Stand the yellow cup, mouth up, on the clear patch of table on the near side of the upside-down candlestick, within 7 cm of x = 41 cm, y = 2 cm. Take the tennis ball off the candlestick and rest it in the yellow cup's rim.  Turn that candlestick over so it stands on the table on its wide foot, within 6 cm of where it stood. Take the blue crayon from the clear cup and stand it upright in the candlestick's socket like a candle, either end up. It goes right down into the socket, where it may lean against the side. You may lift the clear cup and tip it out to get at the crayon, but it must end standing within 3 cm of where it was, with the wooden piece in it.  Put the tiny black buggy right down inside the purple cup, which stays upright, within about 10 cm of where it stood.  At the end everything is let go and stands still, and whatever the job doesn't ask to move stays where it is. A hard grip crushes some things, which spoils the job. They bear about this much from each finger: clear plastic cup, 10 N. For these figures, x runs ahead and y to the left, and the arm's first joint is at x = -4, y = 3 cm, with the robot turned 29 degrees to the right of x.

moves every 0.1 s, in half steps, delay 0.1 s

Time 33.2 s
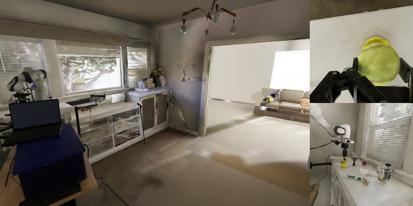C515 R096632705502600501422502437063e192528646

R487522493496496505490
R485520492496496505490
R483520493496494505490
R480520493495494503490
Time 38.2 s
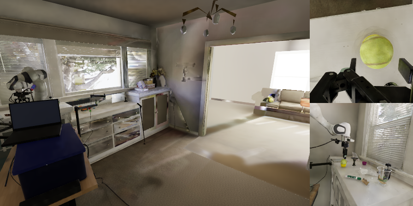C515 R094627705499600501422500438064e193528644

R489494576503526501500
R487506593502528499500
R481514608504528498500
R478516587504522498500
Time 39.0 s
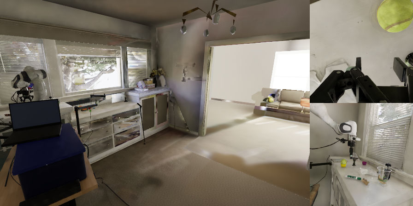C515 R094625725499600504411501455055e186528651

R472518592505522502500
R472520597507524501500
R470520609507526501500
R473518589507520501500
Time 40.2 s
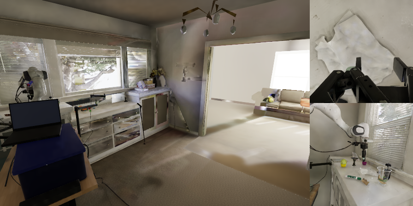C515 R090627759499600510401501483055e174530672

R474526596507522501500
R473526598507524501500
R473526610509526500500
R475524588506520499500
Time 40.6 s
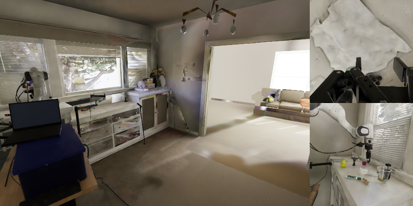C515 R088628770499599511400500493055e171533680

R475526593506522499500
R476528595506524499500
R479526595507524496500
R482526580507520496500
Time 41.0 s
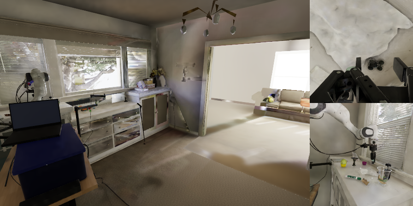C515 R086629782499599514400499503055e167536687

R482534569504518495500
R484538559504516495500
R485538549504514495500
R487540539504512495500
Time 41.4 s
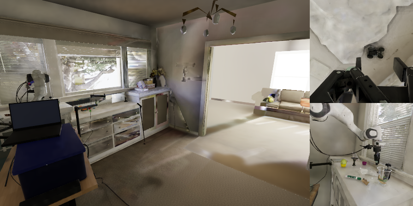C515 R085631790499599515401498511055e164540693

R488542529504510495500
R489540522504508495500
R490540519506508494500
R488538520506506494500
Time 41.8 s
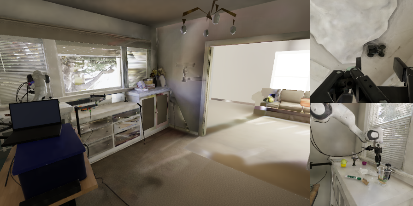C515 R085634793500599514401498514055e163542696

R488540520507506496500
R485538519507506496500
R485534519507506496500
R484528517508504498500
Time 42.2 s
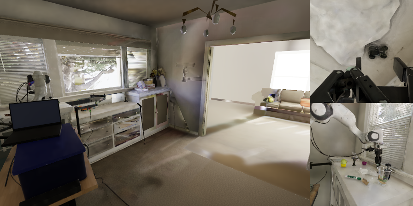C515 R085637793501599514401499516055e162543697

R484524517508504498500
R486522517508502498500
R488522516507502496500
R487522514507502496500
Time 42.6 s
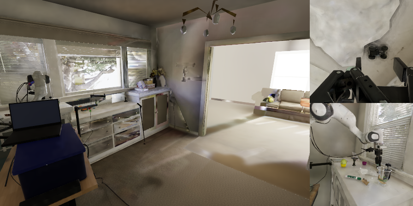C515 R085637794501599514401499516055e162543697

R486520512505502497500
R489514508
R495506507
R500498504
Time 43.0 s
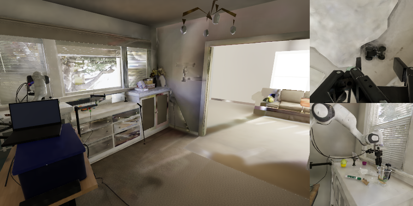C515 R083640795503599517401500517055e160545698

R504494503
R503494501
R503498496
R503500494
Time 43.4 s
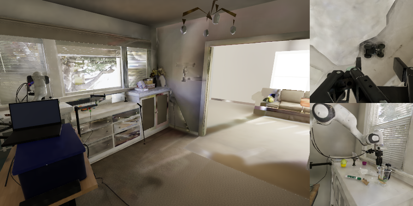C515 R083640796503598518402500517055e160545698

R503500494
R503500494
R503500494
R503500494
R503500494
R503516496498496501495
R501528497498494501495
R499536498500490500500
R496540502501490502500
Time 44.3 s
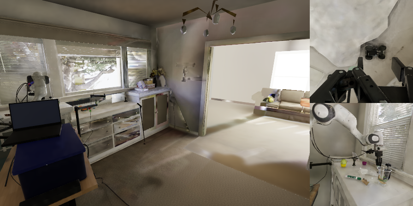C515 R084641795503599517401500517050e160545699

R494536506501490502500
R495532507501490502500
R496528509501490502500
R496522509501492502500
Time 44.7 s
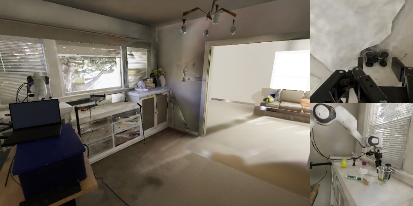C515 R083646795503599516401501514050e159546700

R498520508501494502500
R498520508502494504500
R499516510504494503500
R499514510
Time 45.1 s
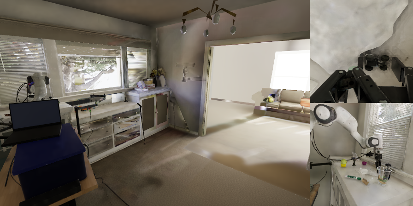C515 R083648795503599516401501512050e159547700

R499510510
R499508510
R499508510
R498506508
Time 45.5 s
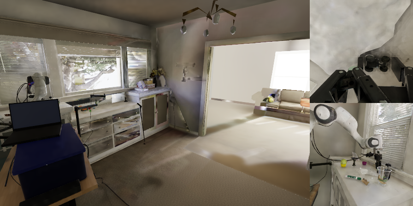C515 R083649795503599517401501511050e159547700

R498504508501500502460
R498504505501500502460
R498504505501500502460
R500504500498500501461
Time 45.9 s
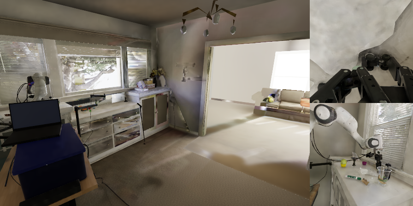C515 R083649796501598518401500510039e159547701

R500504500498500501461
R500504500498500501461
hold
hold
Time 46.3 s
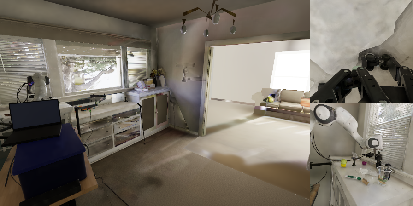C515 R083649796501598518401500510039e159547701

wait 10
R499504498
R499504498
R499504498
R499504498
R499504498
R498470496
R497438495
R488426486
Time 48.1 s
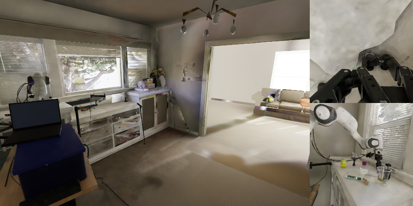C515 R083649796501598518400499510039e159547701

R480418475
R460424451
R443436428
R450450429
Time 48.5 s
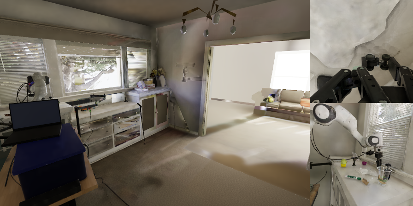C515 R080643795500598518400498508039e159546699

R448460421498506496490
R448462417498506496490
R446462413498506496490
R464462429499506494490
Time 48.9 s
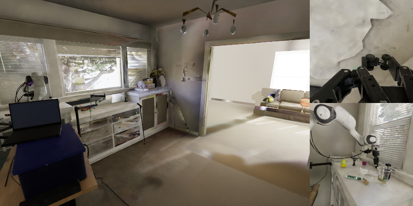C515 R071642786499598518400497508039e157545697

R464460429499506494490
R461460428500506496490
R453460421502506495490
R465460435502506495490
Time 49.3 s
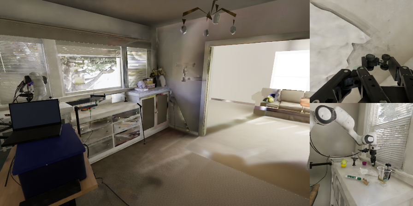C515 R063641777499599517400497508039e155545694

R463460431502504495490
R460460431503504494490
R455460424503506494490
R465462439503506494490
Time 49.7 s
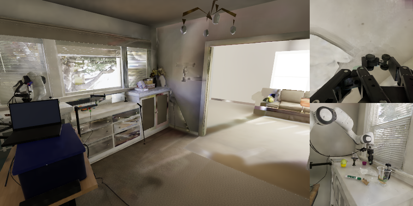C515 R055640768498599516400497508039e153545692

R461462437503506494490
R459464436503504494490
R452464433503504494490
R460468442503504494490
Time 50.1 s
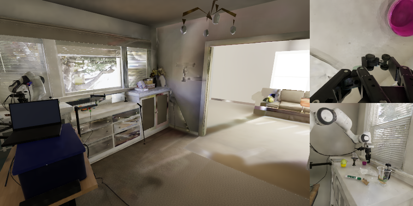C515 R048639759498599516400497508039e150545690

R462470450503506494490
R468474458503506494490
R471474463503506494490
R475474466503506494490
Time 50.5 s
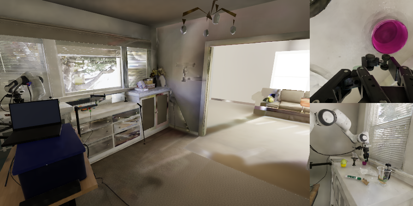C515 R042638751499599516400497508039e148546688

R478474471502506495490
R481474474502504495490
R485474476503504494490
R488474477503504494490
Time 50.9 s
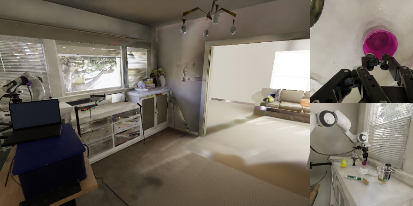C515 R039637748499599516400497508039e146547688

R487474475503506494490
R487474475503506494490
R491474480503506494490
R494476485503504494490
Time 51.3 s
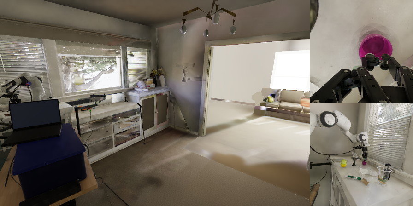C515 R037637746499599516400498509039e145547687

R499476489503504494490
R500476491504504495490
R501474490504504495490
R501474490504504495490
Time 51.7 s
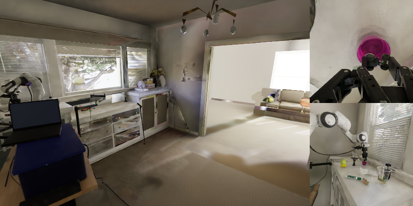C515 R036637746499599516400498509039e145548687

R501476490503504496490
R502482492
R505490497
R507496501
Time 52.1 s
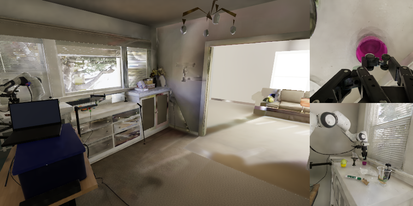C515 R035634744501599517401499510039e144548687

R508500502
R506500503
R505500502
R504500500
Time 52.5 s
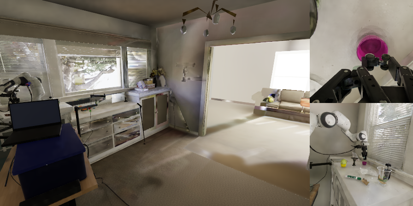C515 R036634745501599517401499511039e144548686

R504500498
R503500496
R503500496
R503500496
R504502498
R504502498
hold
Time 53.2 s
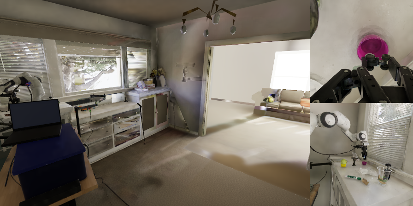C515 R036634744501598517401500511039e144548686

hold
hold
hold
hold
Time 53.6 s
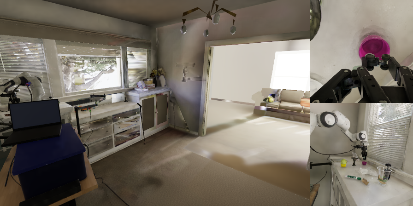C515 R037634744502598517401500511039e144547686

hold
R498510501
R498518501
R498524501
R498526501
R496524502
R496524502
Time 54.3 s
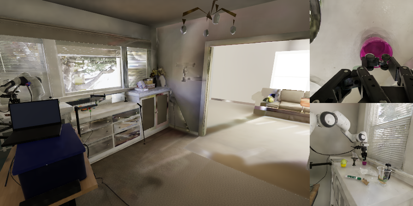C515 R037637744502598517401500510039e144547686

R495524503
R495520503
R493516504
R490510503
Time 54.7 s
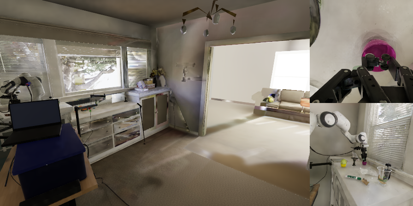C515 R038639744502599517401500510039e144547686

R490508503
R490506503
R490506503
R490506503
R493506504
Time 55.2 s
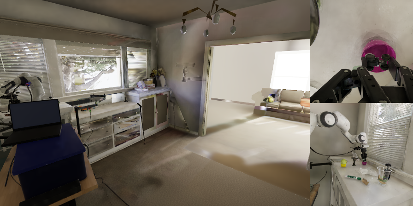C515 R038640744501599517400500510039e144547686

R493506504
R495504503
R495502503
R495498503
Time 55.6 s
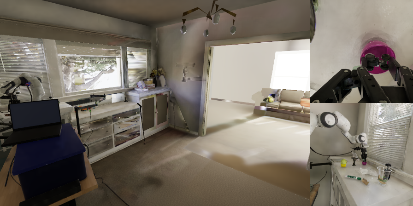C515 R037641744501599517401499510039e144548687

R496496502
R496496502
R496498502
hold
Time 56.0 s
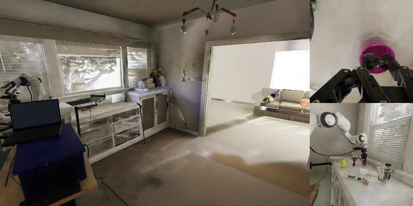C515 R037640744501599517401499510039e144548687

hold
hold
hold
R501498497499500498514
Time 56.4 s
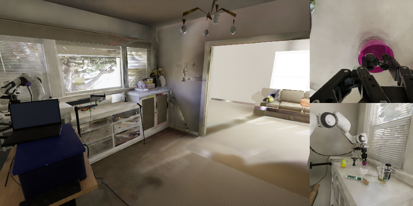C515 R037641745501598517401499510039e144548687

R501498497499500498510
R502498499499500498510
R504500498
R504500498
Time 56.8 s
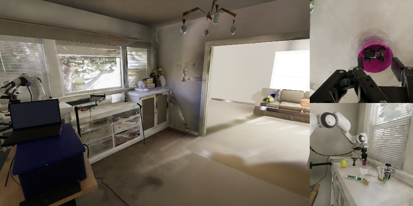C515 R036640745501598517401499510049e144548687

R504500498
hold
hold
hold
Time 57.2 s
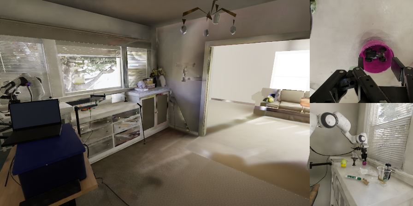C515 R037640744502599517401500510049e144548687

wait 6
R502476499489506506500
R504454500479514511500
R514450504472518515500
R525452509468518517500
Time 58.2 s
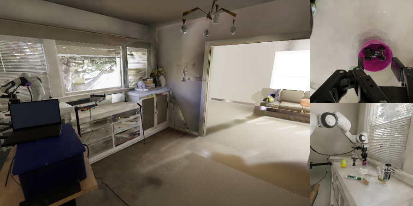C515 R037638744500599513401498514049e144548688

R550468512465518519500
R568482513461520521500
R580492505459522525500
R590498495459524525500
